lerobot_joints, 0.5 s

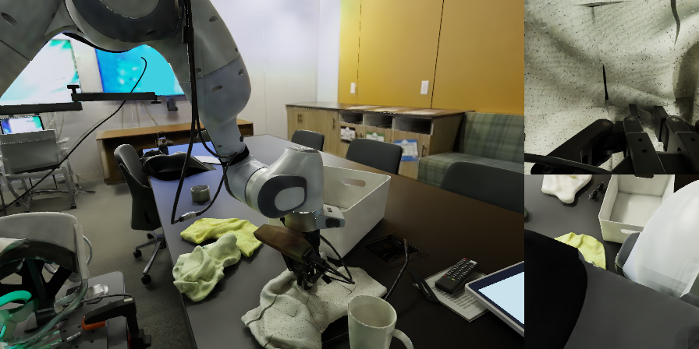R joints 7 43 0 -112 0 157 -12, 596 81 27, 0 1 -100, -32 95 0, 18. Camera 269 -441 505, 38 88 -29, 91 -41 -5
{"j1.pos": 7.1, "j2.pos": 42.9, "j3.pos": 0.5, "j4.pos": -112.3, "j5.pos": 0.0, "j6.pos": 156.7, "j7.pos": -11.6, "grip.pos": 21}

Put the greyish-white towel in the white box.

{"j1.pos": 7.2, "j2.pos": 33.6, "j3.pos": 0.5, "j4.pos": -115.9, "j5.pos": 0.1, "j6.pos": 151.1, "j7.pos": -11.5, "grip.pos": 0}
